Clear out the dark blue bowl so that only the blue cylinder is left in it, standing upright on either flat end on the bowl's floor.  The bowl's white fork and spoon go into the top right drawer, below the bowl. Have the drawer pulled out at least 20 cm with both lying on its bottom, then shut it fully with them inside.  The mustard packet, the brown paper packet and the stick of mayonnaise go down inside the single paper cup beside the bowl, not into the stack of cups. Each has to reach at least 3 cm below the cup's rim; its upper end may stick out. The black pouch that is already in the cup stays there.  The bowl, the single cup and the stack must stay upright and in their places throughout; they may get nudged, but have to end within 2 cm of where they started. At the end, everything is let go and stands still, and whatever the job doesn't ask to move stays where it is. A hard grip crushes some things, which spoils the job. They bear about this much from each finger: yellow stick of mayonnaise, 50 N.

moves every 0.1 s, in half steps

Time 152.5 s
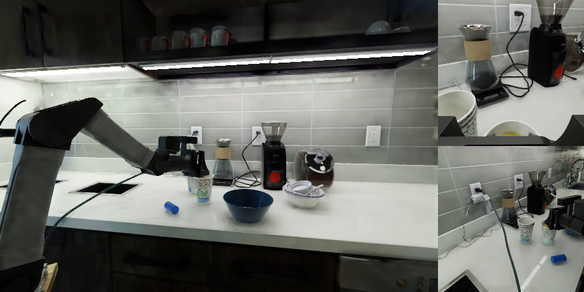C506 R483548430560513579579500439044

hold
hold
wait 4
R498478496503502499500
R495452492506504499500
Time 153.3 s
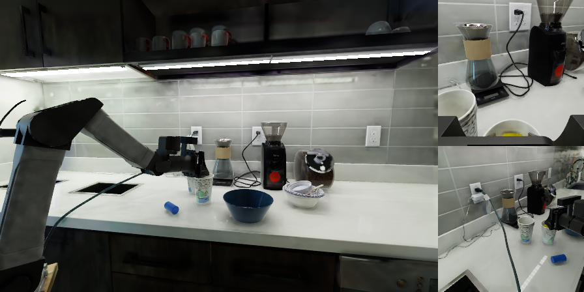C506 R483549430561514578579500439043

R497422482508508498500
R497388472513512499500
R514384452509520504500
R530396436504528512500
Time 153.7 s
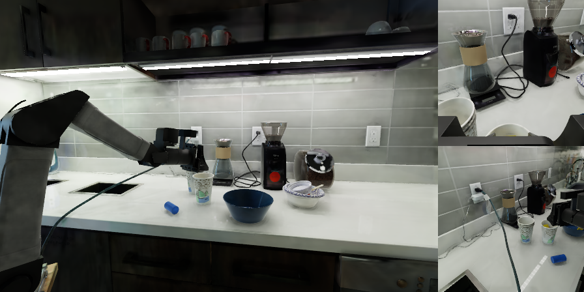C506 R483542428563515576577502436043

R542438420496534521500
R550480408486536529500
R553506403481536533500
R547512404480536535500
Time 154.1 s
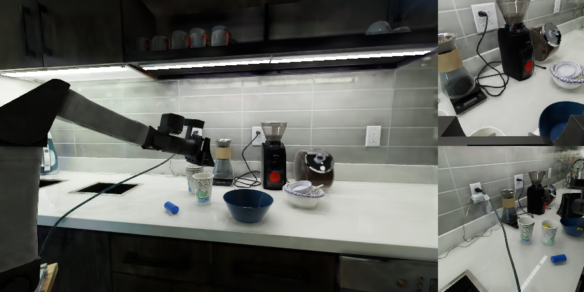C506 R491537416573528562563508423043

R540506412481534533500
R535506416481534533500
R534514422481534533500
R532530425479534536500
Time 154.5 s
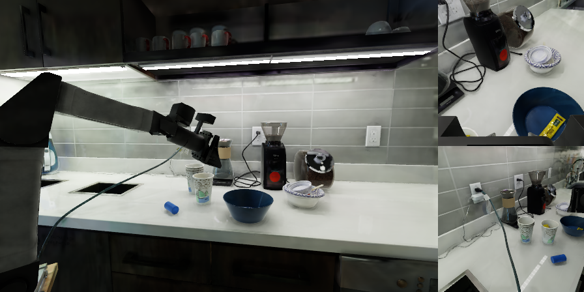C506 R498536405577543547548510413043

R528546427476534537500
R525548428475534539500
R522544429478536538506
R520538432479534536506
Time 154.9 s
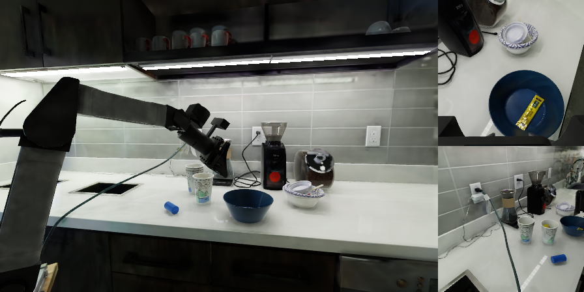C506 R503543397574561529532507405046

R510526444484526525505
R506524449485524524500
R505520456487522520500
R510512462488520518500
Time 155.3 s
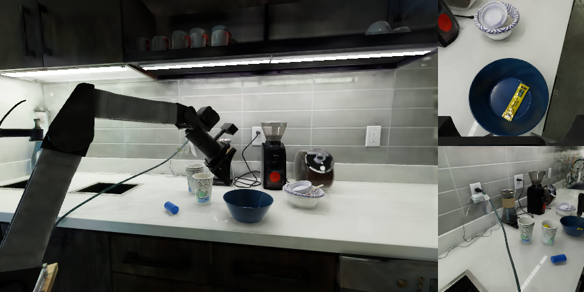C506 R504547391568571517521503402048

R512510463490518515500
R508506465492516512500
R508506469494514510500
R508504472494514510500
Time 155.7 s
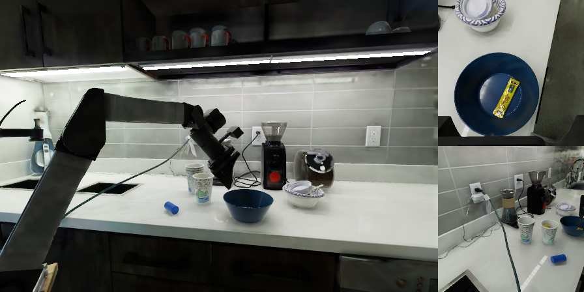C506 R505550388564577509514500401048

R512502474495514508500
R513502473495514508500
R509500475494510506500
R507496481496508502500
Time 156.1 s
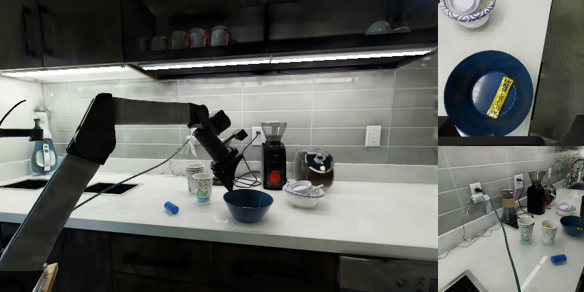C506 R507551386561579504510498400048

R504494486
R506490490
R508490491
R509488494
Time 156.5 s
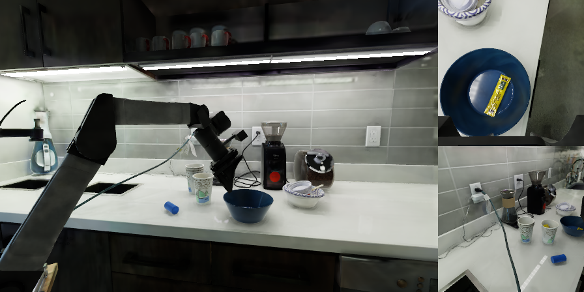C506 R506551385560580502508497400048

R509490494
R508490495
R504496498
hold
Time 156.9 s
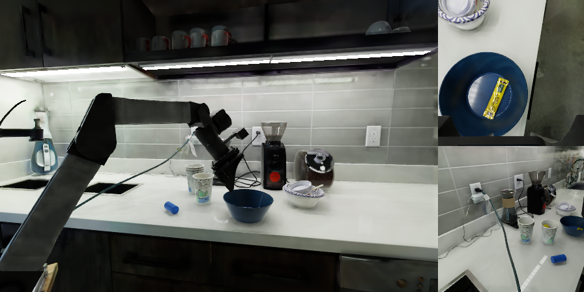C506 R507550384561580502507497400048

hold
hold
R522510510503510495495
R544518517506520490495
R568530527510532485495
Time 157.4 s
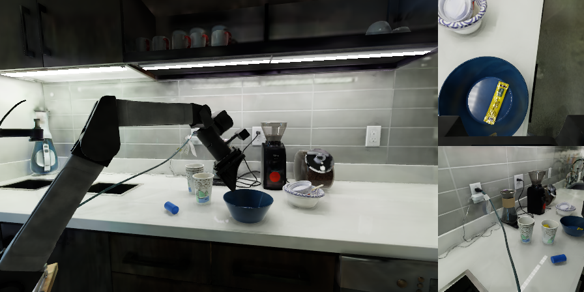C506 R510551385562578499502498400041

R580536530513538480495
R564526522511532483495
R564520520510534480500
R571514522512536477500
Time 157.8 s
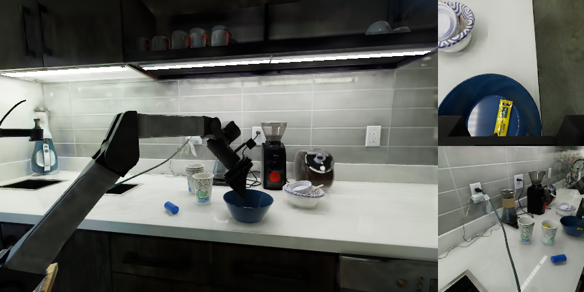C506 R520557389567574492485502401038

R559510519510530480500
R545534512505524489500
R532554509500520496500
R523566505496514502500
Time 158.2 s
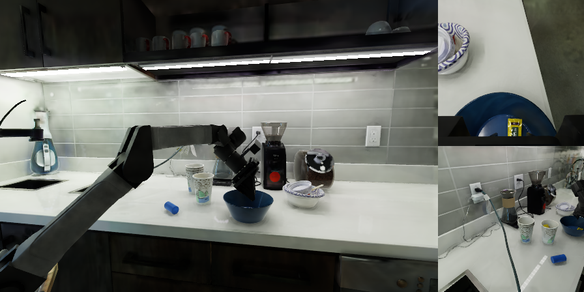C506 R528562392571569485474507404038

R511570502493510507500
R499558497492504509500
R496544495493502507500
R497532498495500504500
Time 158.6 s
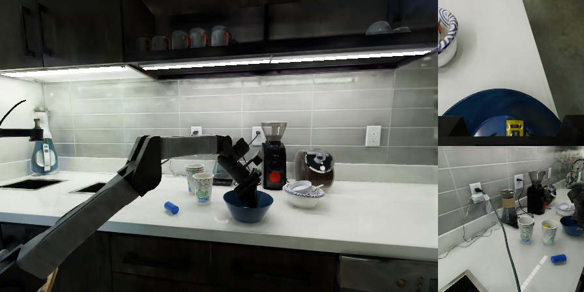C506 R529570392568571481471503404038

R497532498495500504500
R497538498494500506500
R498536499495500504500
R500536500495500504500
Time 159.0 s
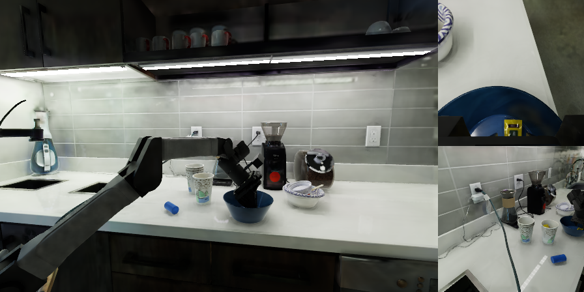C506 R528573391567572480471501404038

R498536499495500504500
R499536502495500504500
R499536502497500505500
R499532502
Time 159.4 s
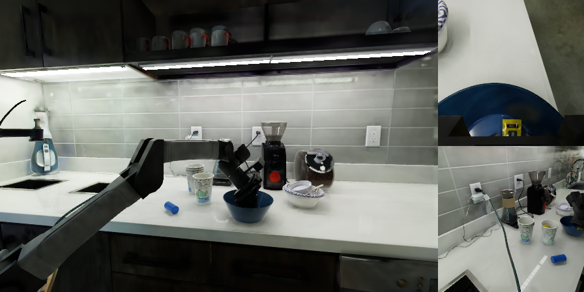C506 R528576391566572479471499404038

R499522502
R499512502
R499512502
R499512502
R499512502
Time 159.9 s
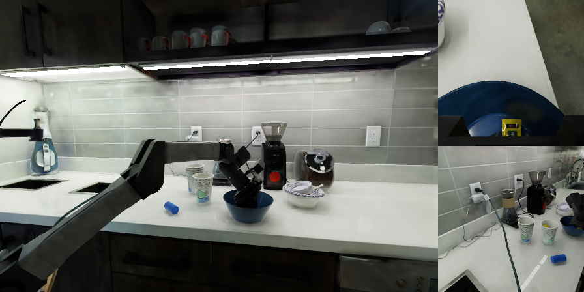C506 R528578391565573478470498404038

R499510502
R501504503
hold
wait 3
R501502503500500500495
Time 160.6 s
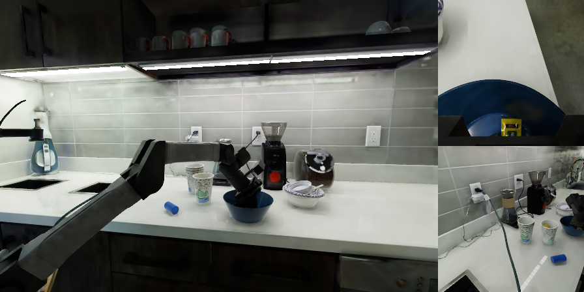C506 R528578391565573478470498405036

R501502503500500500495
R501502503500500500493
R499502502499500502493
R497500501499500502495
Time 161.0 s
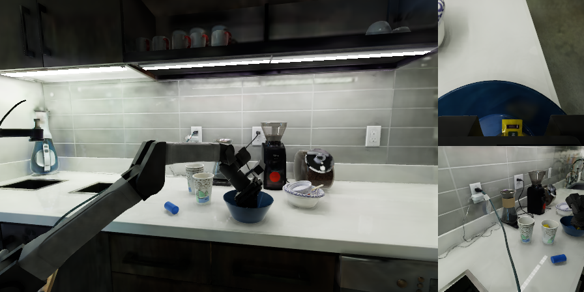C506 R529578392566572478470498405024

R496500500499500502493
R493502496498500503495
R493502496498500503495
R493502496498500503493
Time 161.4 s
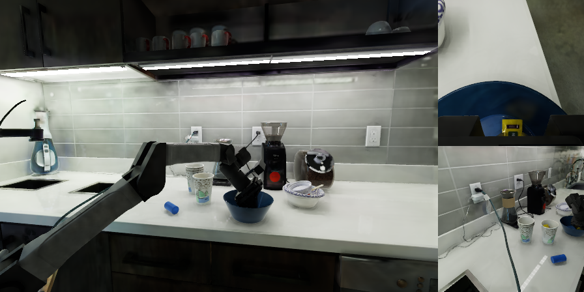C506 R529578392565572478470498405022

R494502498499498502495
R496498500499498502495
R496496500500498500507
R497490498
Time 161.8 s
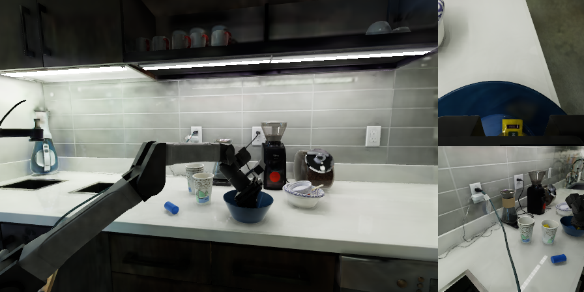C506 R529578391565572478470498405022

R497484498501498498500
R497470501502498497500
R497458501503498495500
R497440501507498493500
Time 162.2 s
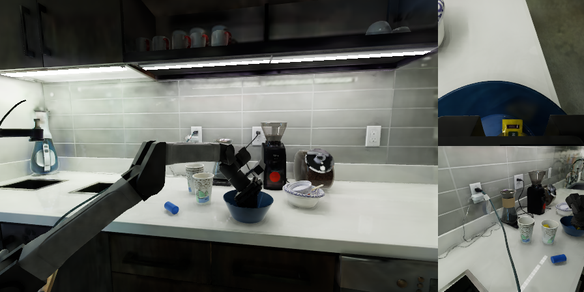C506 R529578391565573478470498405022

R498422499509500489500
R500424500509500489500
R503428502509500489500
R505440503509500489500
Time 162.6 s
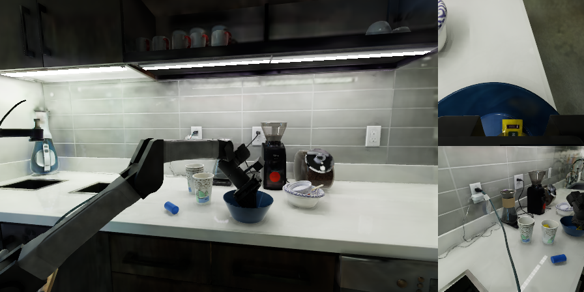C506 R528575391565573479470499405022

R506446506508500488500
R506450506508500488500
R507450504508500488500
R507454504506500490500
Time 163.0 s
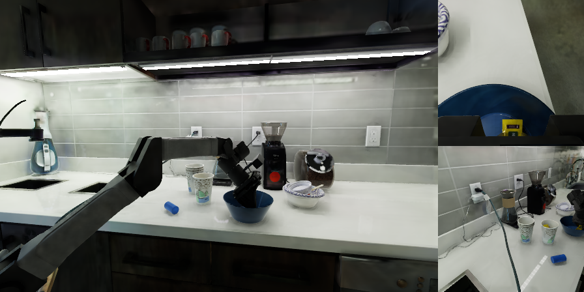C506 R528572391566572479470500405022

R508466505505500492500
R507484504503500495500
R506496502
R504498500
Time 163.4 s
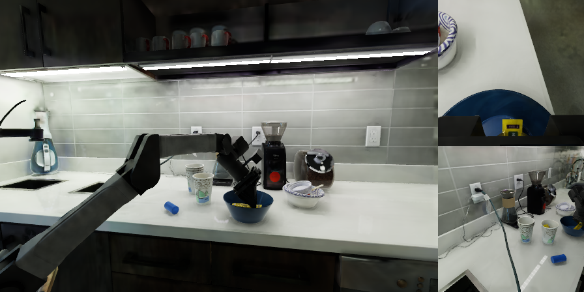C506 R528569391568571481470503405022

R503500502
hold
hold
R499508497
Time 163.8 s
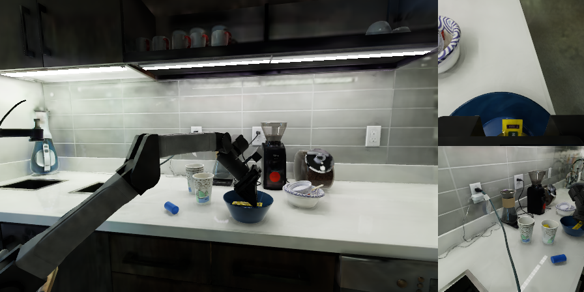C506 R529567392569570482470505405022

R499512497
R499512497
R498484496501500498500
R498456496504500493500
R493410496511498486500
R487366494517496478500
R484342499519486470500
